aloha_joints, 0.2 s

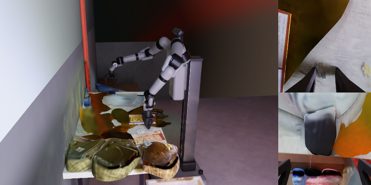R joints -37 51 -32 -80 -28 1 -77, 523 -358 124, 5 0 -100, 99 11 5, 89. L joints -59 65 -98 -91 -64 -29 -23, 263 326 14, -2 0 -100, -20 98 0, 25. Camera 480 1865 840, -9 -93 -34, -100 10 0
[-1.030, 1.136, -1.709, -1.583, -1.121, -0.500, -0.408, 0.28, -0.641, 0.894, -0.554, -1.394, -0.489, 0.013, -1.337, 0.99]

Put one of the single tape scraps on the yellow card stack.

[-1.026, 1.128, -1.709, -1.577, -1.118, -0.498, -0.408, 0.03, -0.641, 0.894, -0.554, -1.394, -0.489, 0.013, -1.337, 1.00]
